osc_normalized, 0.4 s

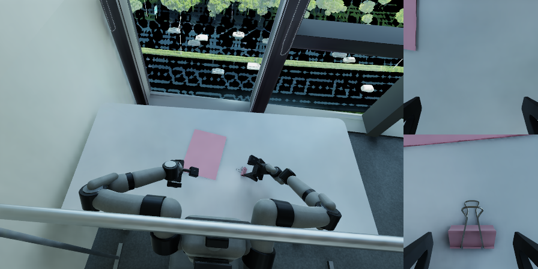R 418 -194 53, 21 69 -69, 95 -30 0, 72. L 299 182 153, -1 0 -100, -100 -1 1, 89. Camera -108 45 1259, 52 2 -85, 8 -100 2

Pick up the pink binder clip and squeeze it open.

[0.022, 0.069, -0.107, -0.004, -0.001, 0.001, -0.61, 0.000, 0.000, 0.000, 0.000, 0.000, 0.000, -0.98]
